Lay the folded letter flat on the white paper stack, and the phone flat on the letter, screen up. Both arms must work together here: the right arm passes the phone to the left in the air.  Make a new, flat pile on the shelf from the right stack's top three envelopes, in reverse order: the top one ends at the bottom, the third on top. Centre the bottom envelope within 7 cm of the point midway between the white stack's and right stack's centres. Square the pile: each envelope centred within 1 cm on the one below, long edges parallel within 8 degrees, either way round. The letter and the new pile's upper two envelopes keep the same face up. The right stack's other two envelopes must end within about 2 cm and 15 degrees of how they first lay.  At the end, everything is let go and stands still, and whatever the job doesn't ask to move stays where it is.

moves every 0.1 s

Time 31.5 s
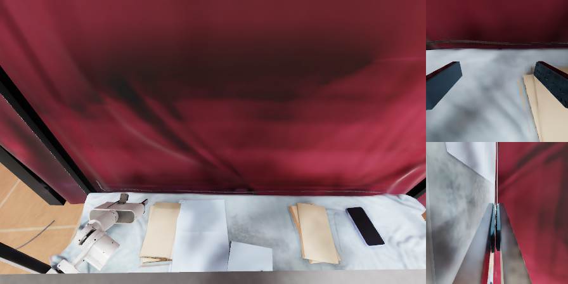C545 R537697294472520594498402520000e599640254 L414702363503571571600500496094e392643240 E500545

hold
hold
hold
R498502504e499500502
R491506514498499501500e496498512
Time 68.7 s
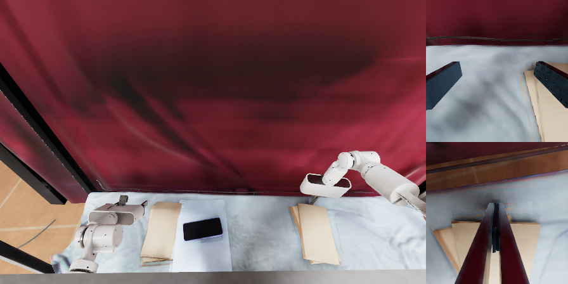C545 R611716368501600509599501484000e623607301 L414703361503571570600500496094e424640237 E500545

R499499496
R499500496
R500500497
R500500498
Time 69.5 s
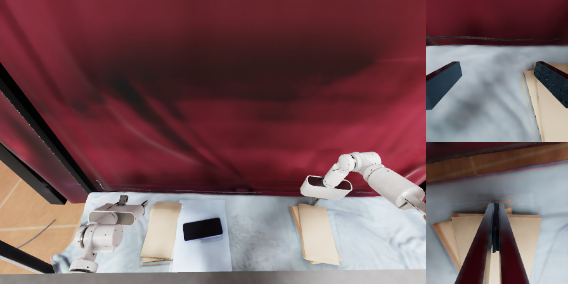C545 R610716366501600509599501484000e627608298 L414703361503571570600500496094e424640237 E500545

R499500496
R500500496
R500501497
R500501497
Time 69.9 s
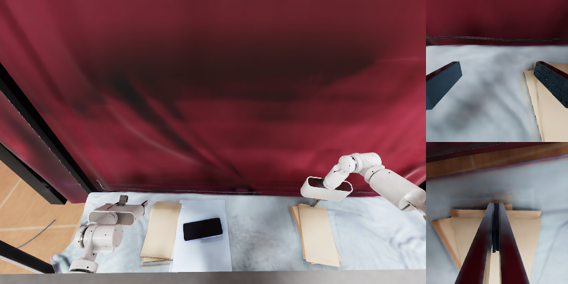C545 R610716364501600509599501484000e628608297 L414703361503571570600500496094e424640237 E500545

R500500497
R500500498
hold
hold
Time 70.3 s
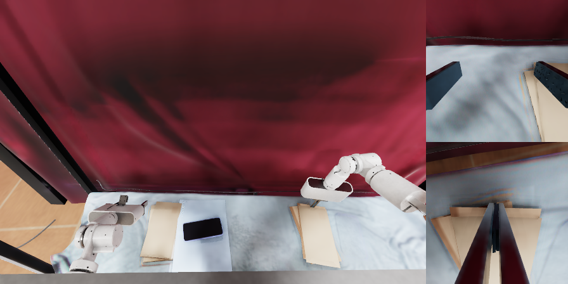C545 R610716364501600509599501484000e629609296 L414703361503571570600500496094e424640237 E500545

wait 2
R499500494
R498500488
R498501486
R498501486
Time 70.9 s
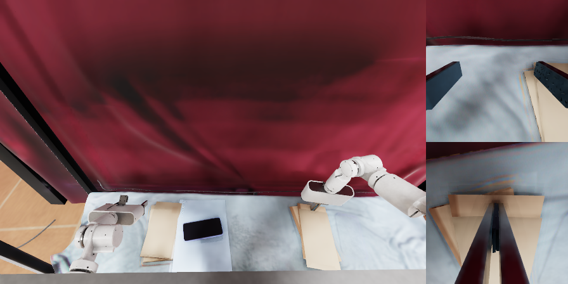C545 R609715360501600509599501483000e632609294 L414703361503571570600500496094e424640237 E500545

R499501486
R499501486
R498500486
R498500486
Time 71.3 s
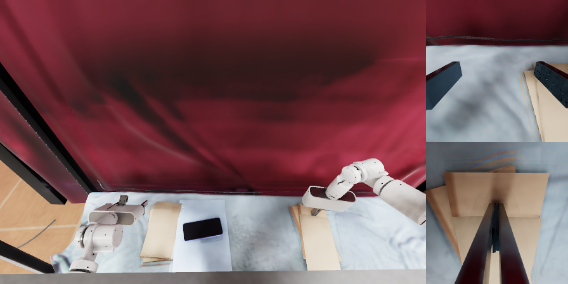C545 R608715353501600509599501483000e637610289 L414703361503571570600500496094e424640237 E500545

R499501487
R499501487
R498500486
R498500486
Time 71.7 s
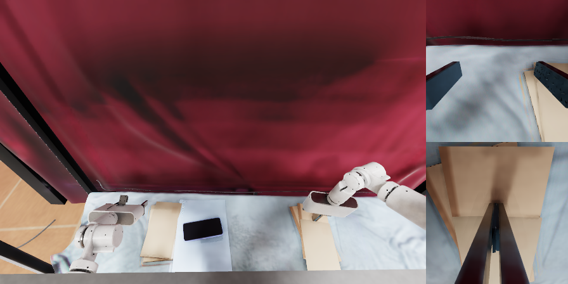C545 R607715348500600509599501483000e641611286 L414703361503571570600500496094e424640237 E500545

R499501487
R499501487
R498501486
R498501486
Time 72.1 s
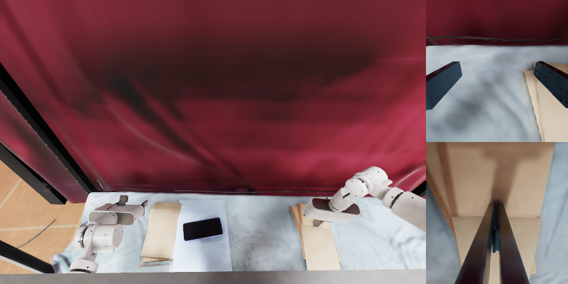C545 R606715341500600509599501483000e644611283 L414703361503571570600500496094e424640237 E500545

R499500491
R500500496
R500494499
R500489500
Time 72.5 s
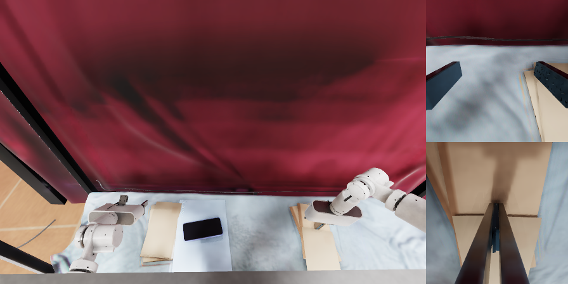C545 R606714339501600508599501484000e646610282 L414703361503571570600500496094e424640237 E500545

R501487500
R501486501500499500500
R501492501
R500498495504495499514
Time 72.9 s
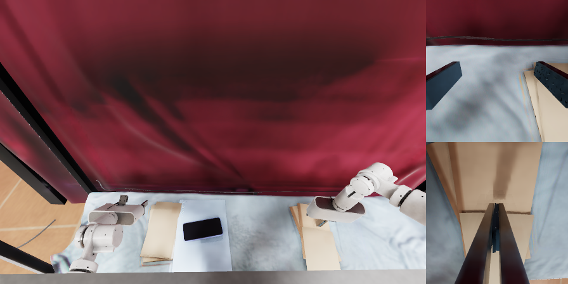C545 R606709339501600509599501484000e648608282 L414703361503571570600500496094e424640237 E500545

R498499488507491499507
R499499486507490499500
R500500487507490498500
R500500487507490498500
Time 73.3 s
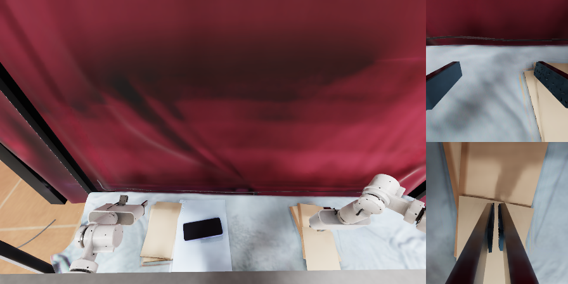C545 R606709334500598520600500499004e654607276 L414703361503571570600500496094e424640237 E500545

R499500488506491499500
R499500488506490499505
R499499487507489499505
R499499488506491499500
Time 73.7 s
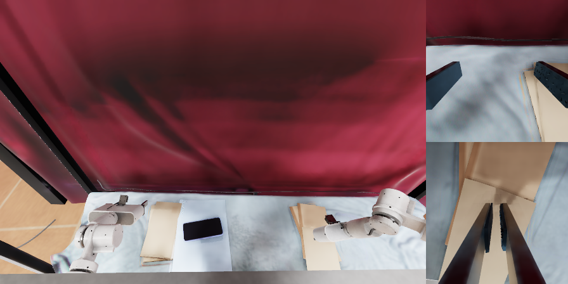C545 R605708328498595530599497516008e660605269 L414703361503571570600500496094e424640237 E500545

R499500488506491498500
R498500488507490498500
R499500488507491499500
R499499488507491498507
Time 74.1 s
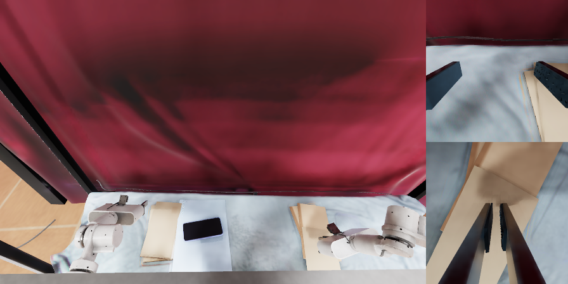C545 R604708323495591540595493529010e663604263 L414703361503571570600500496094e424640237 E500545

R499499487507491496507e505496493
R499500488507492496500e504497495
R498500488507491496500
R498499487507491496500
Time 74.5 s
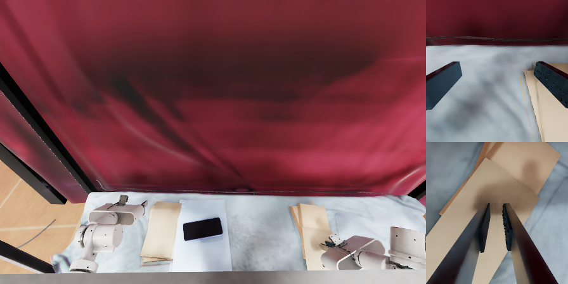C545 R604707318494587549590483540015e665603259 L414703361503571570600500496094e424640237 E500545

R498499486507491496500
R499500486508491496507
R499500486508491496507
R498500486507490496500e502500492
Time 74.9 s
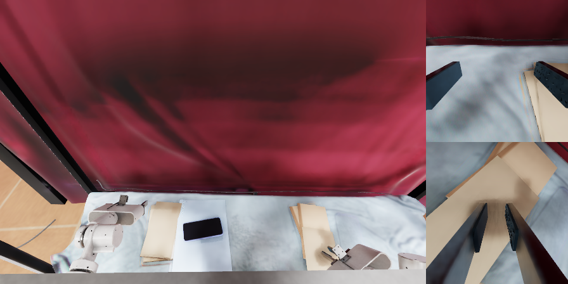C545 R603707312492581558583473549022e666605253 L414703361503571570600500496094e424640237 E500545

R498499486507491496500e501501494
R498499487508491495500
R498499489507492495500
R498499487507493495506
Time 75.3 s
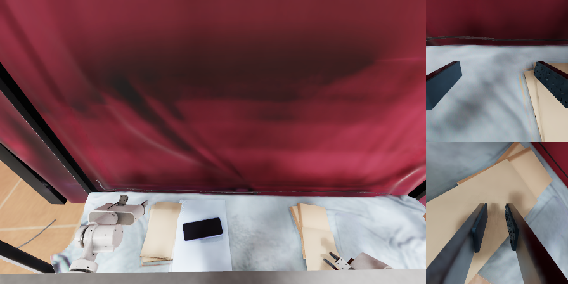C545 R603706307490574566574461555024e666606248 L414703361503571570600500496094e424640237 E500545

R498499486508493494506
R498500487507493494500e496507495
R497500488507493494500e495507497
R497498488509493494500
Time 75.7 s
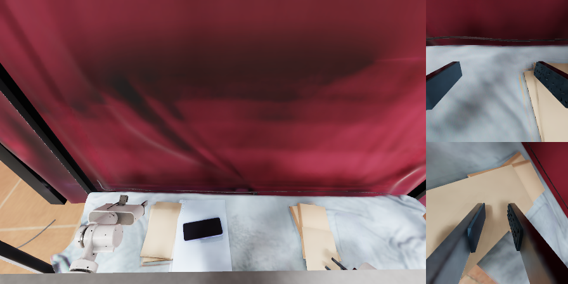C545 R602706302489567574563448557027e664609244 L413703361503571570600500496094e424640237 E500545

R497498487508493494500
R497499486508493493507
R498499487509493494507
R497500486508493494500e493508495
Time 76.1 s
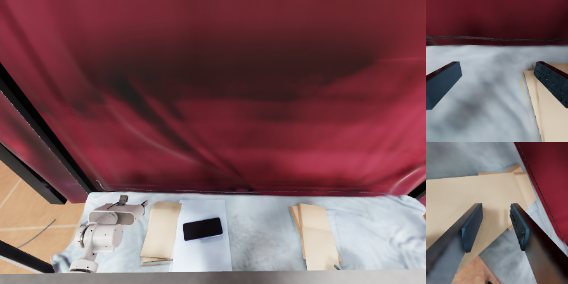C545 R602705295487558580552435556034e662612238 L414703361503571570600500496094e424640237 E500545

R497499486508493493500e492509496
R497499486508493493500
R498499489508494494500
R497499488508495494500
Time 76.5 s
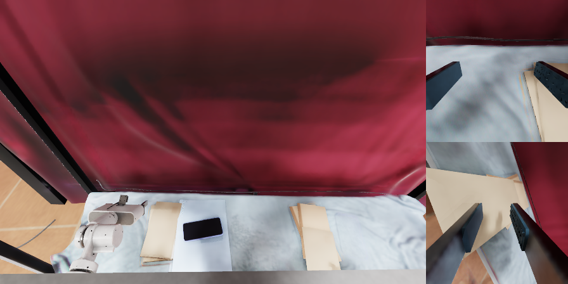C545 R601705290484549586539423551034e658616235 L414703361503571570600500496094e424640237 E500545

R497499487508495493500
R497499486508495492500
R498499486509495492500
R497500486509496492500
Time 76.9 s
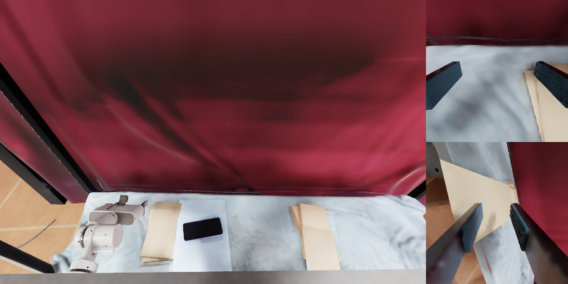C545 R600704284483539590526413542034e653620229 L414703361503571570600500496094e424640237 E500545

R497500487508496493500
R497501488507496494500
R497503489506497494500
R498503493504498496500
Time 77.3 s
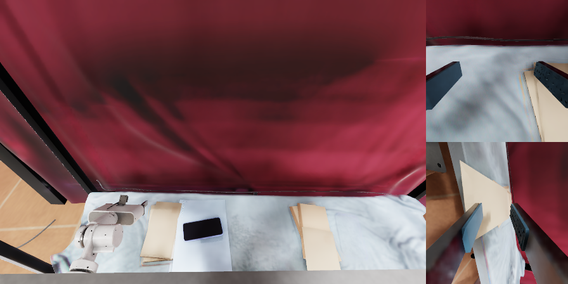C545 R599705279482532593515407535034e648624224 L414703361503571570600500496094e424640237 E500545

R499505496503499497500
R499507497503500498500
R498507497502499498500
R499506497502499498500
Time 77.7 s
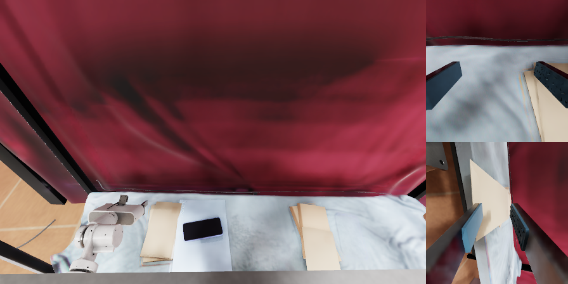C545 R599708278482529594511406531034e643627222 L414703361503571570600500496094e424640237 E500545

R499506497502500499500
R499506497502499499500
R499505498502499498500
R499504498
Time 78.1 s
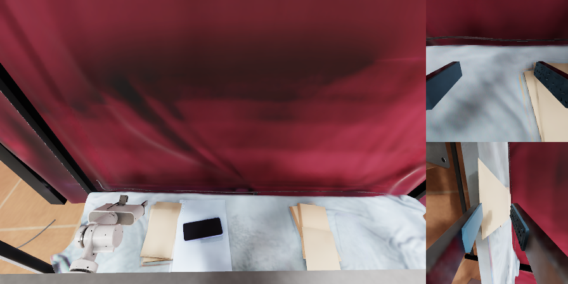C545 R599710277482527595509405529034e639629221 L414703361503571570600500496094e424640237 E500545

R499504498
R499504499501500499500
R499503499
R499503499501499499500
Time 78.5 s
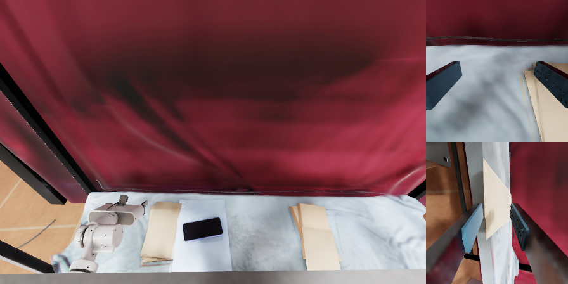C545 R599711276482526595508404528034e636630220 L414703361503571570600500496094e424640237 E500545

R500503499
R500503499501500499500
R500503498
R499503498501500499500
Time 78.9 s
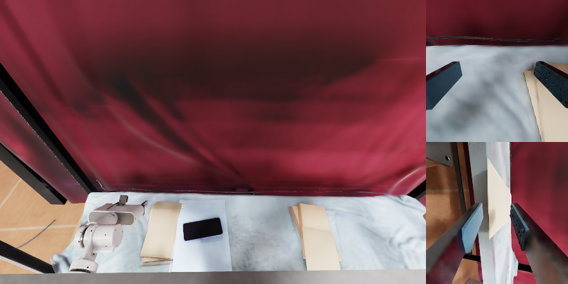C545 R599713275482525595506404526034e634631219 L414703361503571570600500496094e424640237 E500545

R499503499
R499503499501499499500
R500503499
R499503499
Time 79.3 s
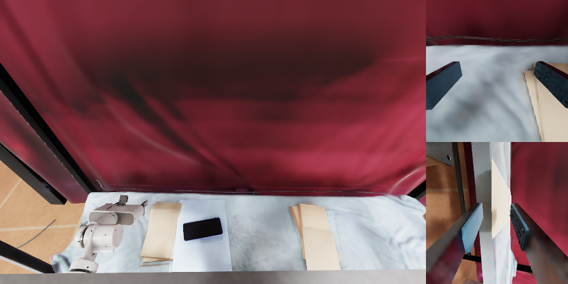C545 R599714275481524595505403525034e631633219 L414703361503571570600500496094e424640237 E500545

R499502499501500500500
hold
hold
hold
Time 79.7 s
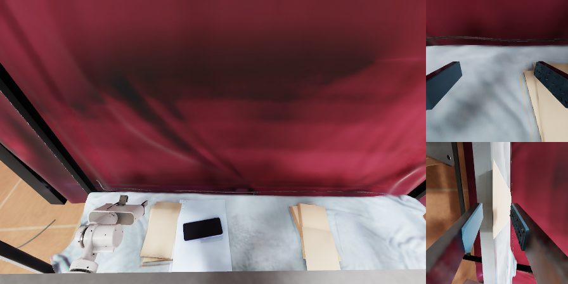C545 R599714275481523595505403524034e629633218 L414703361503571570600500496094e424640237 E500545

hold
R498502505500500500495
R496504511500500500495
R496504513
R496504513
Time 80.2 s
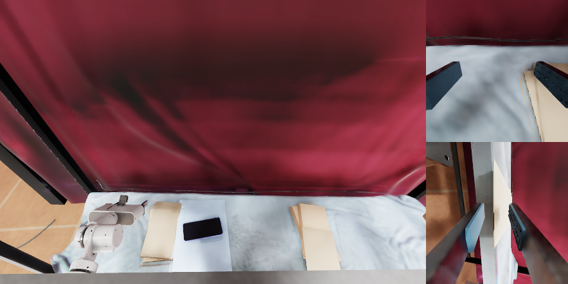C545 R597715278481523595505403525030e629634220 L414703361503571570600500496094e424640237 E500545

R495504512
R495504512
R497502508
R499500503500501500482
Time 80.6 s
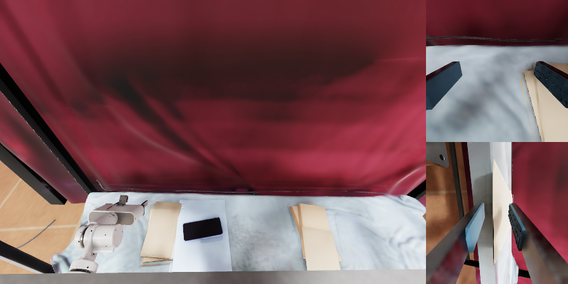C545 R595716283481523595505403524025e628635222 L414703361503571570600500496094e424640237 E500545

R501499501500501500482
R501494500500500500487
R500490500500500500493
R501488500500500500491
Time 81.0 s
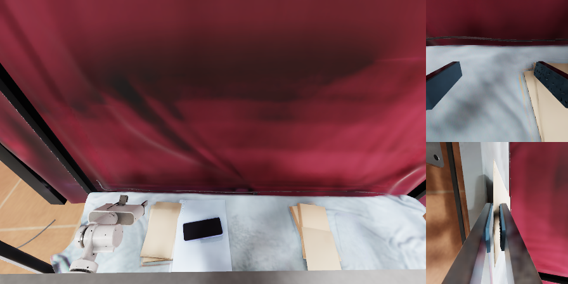C545 R595713283482523596505403524005e632633223 L414703361503571570600500496094e424640237 E500545

R501487500500500500493
R501487500
R501487501
R501488502
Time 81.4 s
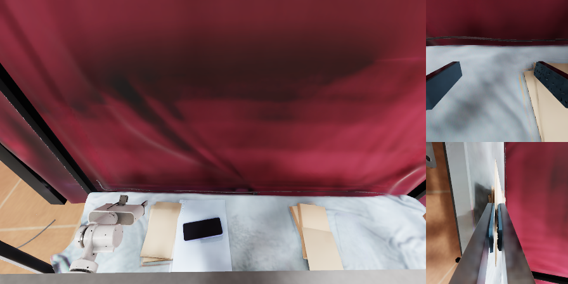C545 R595708284482522596505403524002e638630223 L414703361503571570600500496094e424640237 E500545

R501488502
R501487502
R501487502
R501487502
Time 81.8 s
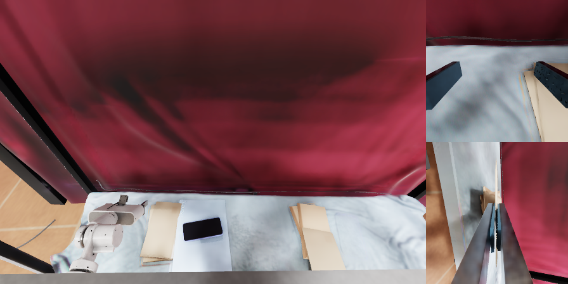C545 R595701284482523596506403524001e644627225 L414703361503571570600500496094e424640237 E500545

R501488501
R501488502
R501487502
R501491501
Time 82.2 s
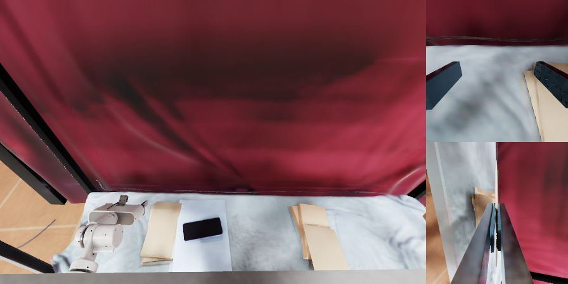C545 R595696285482523596506403524001e648624226 L414703361503571570600500496094e424640237 E500545

R501497501
hold
hold
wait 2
R477506508500495500499e493507506
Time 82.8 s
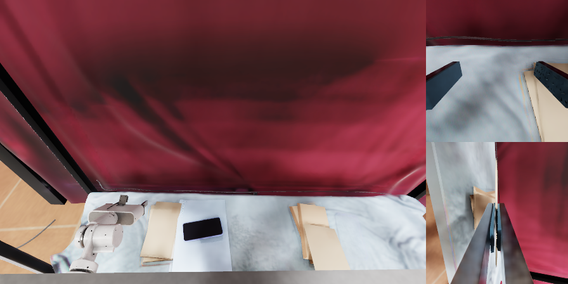C545 R594696286480523595505403525001e647625227 L414703361503571570600500496094e424640237 E500545

R426515526502483501499e477519522
R391517537503475501499e465526534
R411510528503480499499e471519529
R462501512502492500499e487508513
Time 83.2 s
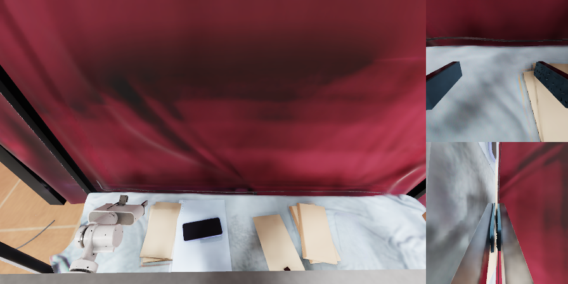C545 R559701297455520587499402521001e637632237 L413703361503571570600500496094e424640237 E500545

R494500502
hold
hold
hold
R496503503
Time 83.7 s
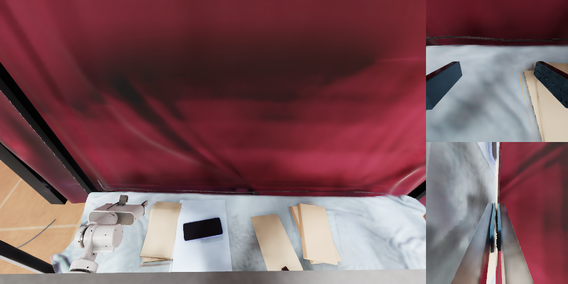C545 R559701297455520587498402521001e636633237 L414703361503571570600500496094e424640237 E500545

R491507506
R490508506
R490507506
R490507507
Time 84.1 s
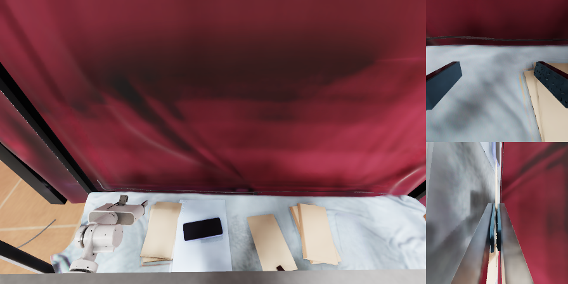C545 R555705299455520587498402522001e632635238 L414703361503571570600500496094e424640237 E500545

R490508507
R493505504
R497503501
R500504500
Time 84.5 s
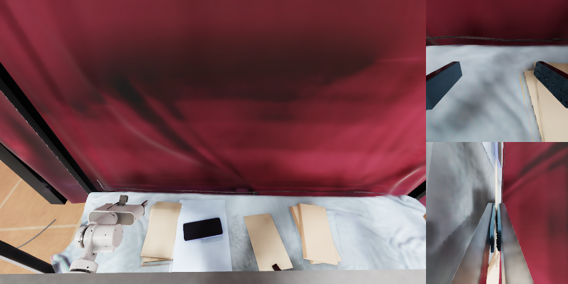C545 R552707301454520587498402521001e628636238 L414703361503571570600500496094e424640237 E500545

R500503500500500500515
R500501500500500500515
R500500500500500500508
hold
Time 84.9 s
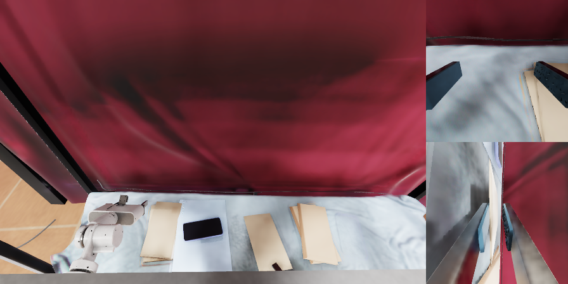C545 R552707301454520587498402521015e628636239 L414703361503571570600500496094e424640237 E500545

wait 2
R500507499494500499500
R500513498489500498500
R502513498489500499500
R501511498490500499500
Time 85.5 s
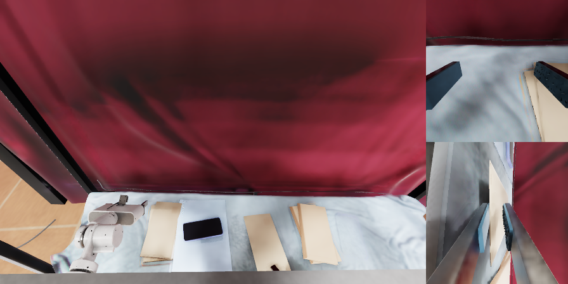C545 R552712300455533583496406535015e632634240 L414703361503571570600500496094e424640237 E500545

R501511498490500499500
R502506493495501500500
R502500489
R501499488
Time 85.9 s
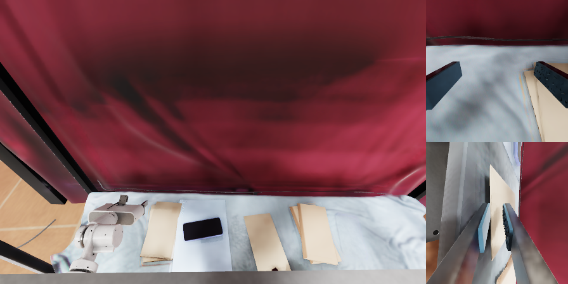C545 R553713297456538581496409541015e635633239 L414703361503571570600500496094e424640237 E500545

R501499489
R501499491
R501494494500500500484
R501489496500500500484
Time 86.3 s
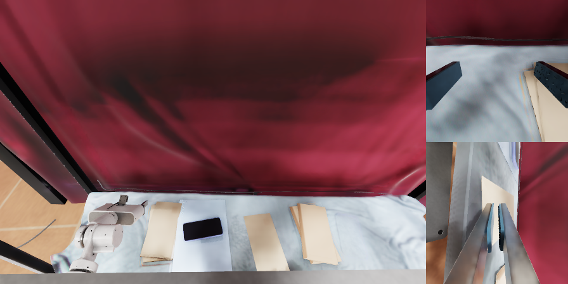C545 R552711294456538581496409540002e636633238 L414703361503571570600500496094e424640237 E500545

R501487497499500500495
R501487497
R501488497
R501488497
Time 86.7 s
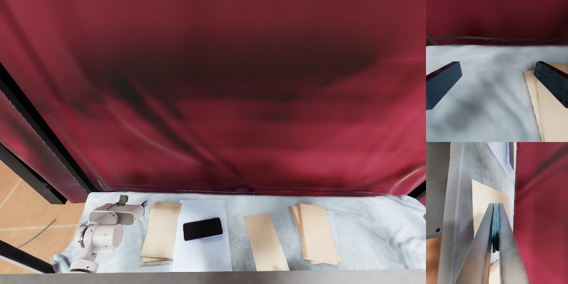C545 R553705293455538581496409541000e639631238 L414703361503571570600500496094e424640237 E500545

R501494498
hold
hold
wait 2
R501501502e500500502
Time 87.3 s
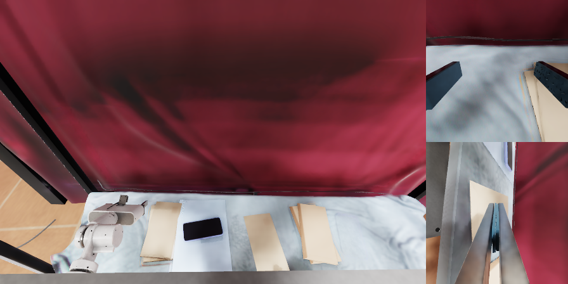C545 R553704292455538581496409541000e640630238 L414703361503571570600500496094e424640237 E500545

R503501510500501500500e500500507
R506503519499504499500e499500514
R509504528498505499500e499500522
R511503535497506500500e500498528
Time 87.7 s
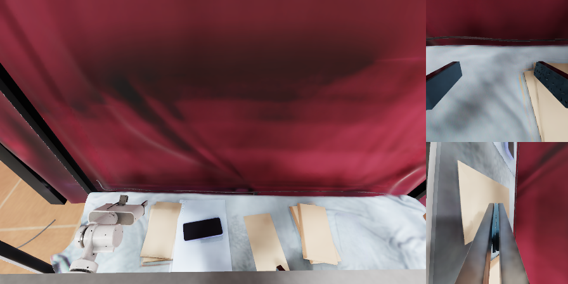C545 R556706299460541582497410543000e640630243 L414703361503571570600500496094e424640237 E500545

R513502539496507499500e500496532
R513502541495507499500e499494536
R513500542495508499500e498491539
R513499542494508499500e498488541
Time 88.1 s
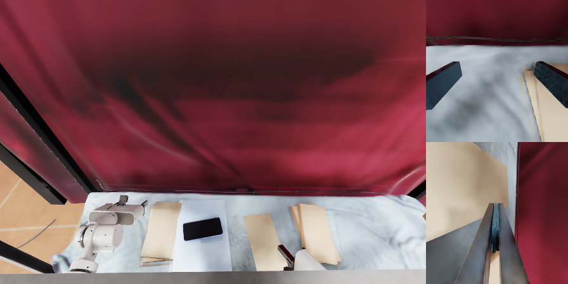C545 R562707319471548583501414551000e639627261 L414703361503571570600500496094e424640237 E500545

R512497540493507499500e499485541
R513495537494506498500e499482539
R512493534494506498500e499480538
R511492529493505498500e499479535
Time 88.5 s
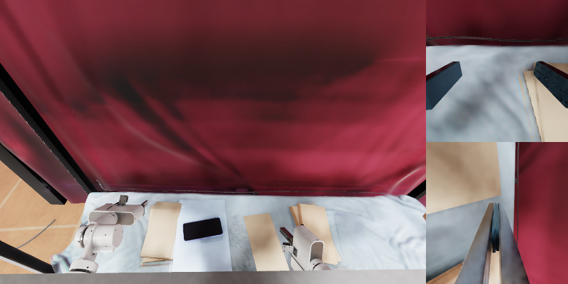C545 R567705332479556580504419558000e639620276 L414703361503571570600500496094e424640237 E500545

R511491524493505498500e500478532
R510490520494504498500e499479528
R508491516495503498500e499480523
R507493512496503498500e499484518
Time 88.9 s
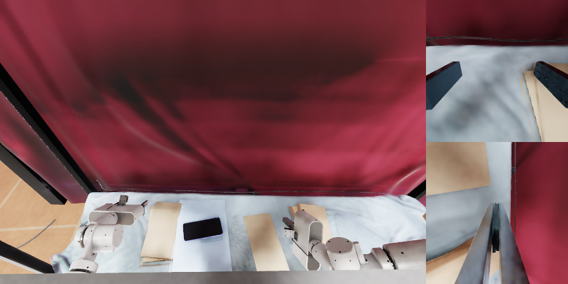C545 R571701342487565575505425566000e638611288 L414703361503571570600500496094e424640237 E500545

R505494508497502499500e499488513
R502496504e500492507
Re500497503
hold
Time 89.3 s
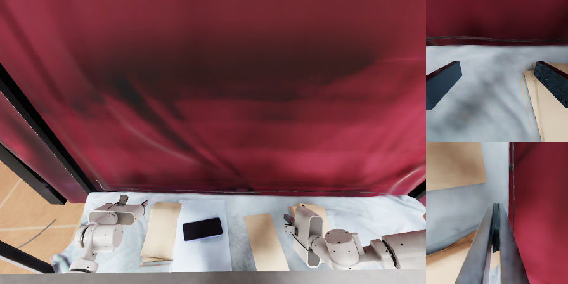C545 R572700343488567574505426567000e638608291 L414703361503571570600500496094e424640237 E500545

hold
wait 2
R503501504499502500500e499500501
R512503515499506499500e498500502
R524506527499512499500e496501502
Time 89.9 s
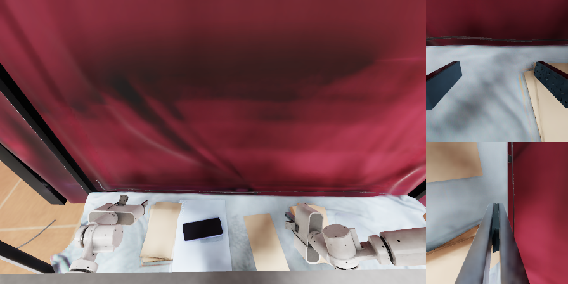C545 R576701347494568573510427568000e637607292 L414703361503571570600500496094e424640237 E500545

R535508536498518499500e494502502
R544508540496524500500e493502503
R550509539494528503500e492501505
R553509535493532506500e491501506
